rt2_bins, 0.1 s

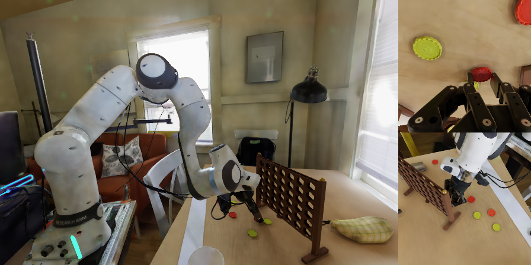R 624 17 16, 46 -6 -88, 13 99 0, 31. Camera 309 -522 492, 16 97 -19, 98 -17 -5

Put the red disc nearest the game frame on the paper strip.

0 119 127 135 128 129 126 255
